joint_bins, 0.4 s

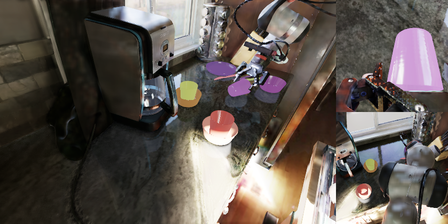R joints -37 20 -4 -119 40 119 44, 471 -252 44, 20 54 -82, 93 -36 -1, 88. Camera 263 537 442, 51 -61 -61, -75 -66 2

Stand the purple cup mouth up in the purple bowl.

128 128 128 128 129 128 127 128
